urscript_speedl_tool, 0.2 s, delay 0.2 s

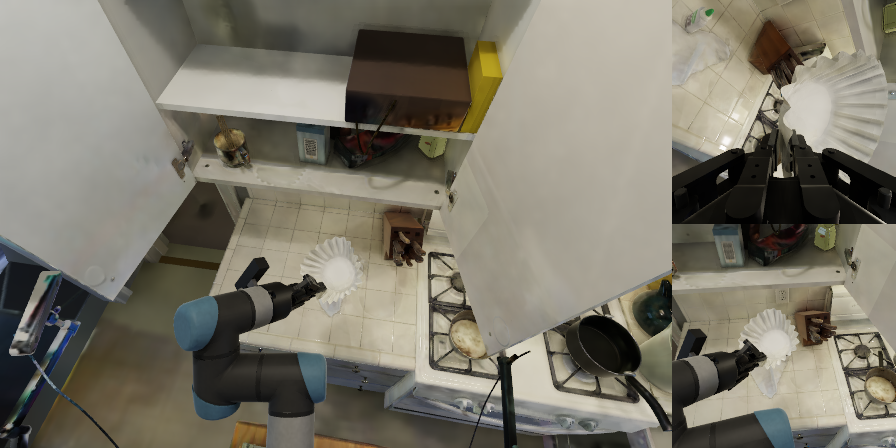R -43 695 269, 64 63 45, 57 -77 28, 10. Camera 1186, 0 84 54, 100 0 0

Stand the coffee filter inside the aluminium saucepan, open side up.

speedl(in_tool([-0.079, -0.032, 0.014, -0.09, -0.08, 0.12]), a=5)
rq_move(225)
